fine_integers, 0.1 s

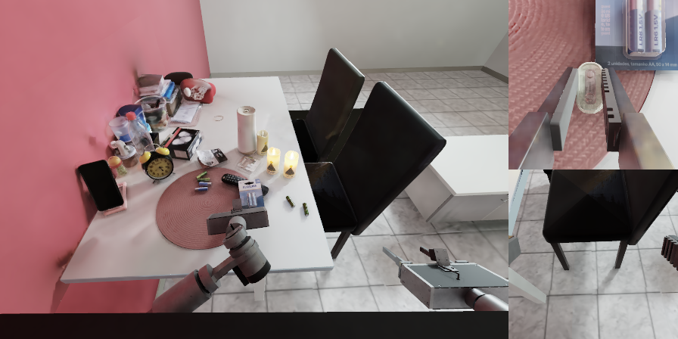R 394 -387 123, 78 3 -62, 2 -100 -2, 92. L 569 51 45, 69 4 -73, 12 -99 6, 15. Base. Camera 143 -2 674, 71 0 -71, 0 -100 -1
39380,-38709,12269,-28017,-104,-13572,9200,56916,5082,4510,28987,2068,11580,1545,0,0,0

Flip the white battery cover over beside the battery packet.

39374,-38706,12253,-28009,-107,-13565,9200,56761,5310,5015,26777,4821,12117,1062,0,0,-2
